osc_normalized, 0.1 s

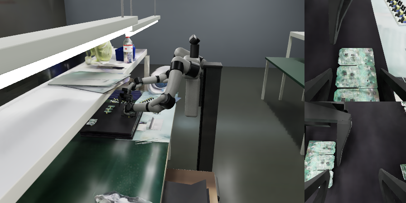R 495 -26 120, 7 78 -62, 100 -3 8, 67. L 434 15 78, -2 -85 -53, -100 2 1, 67. Camera 30 1851 855, 12 -93 -34, -99 -13 0

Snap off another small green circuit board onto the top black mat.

[-0.072, -0.005, -0.043, 0.012, 0.020, 0.006, -0.53, 0.000, 0.000, 0.000, 0.000, 0.000, 0.000, -0.52]
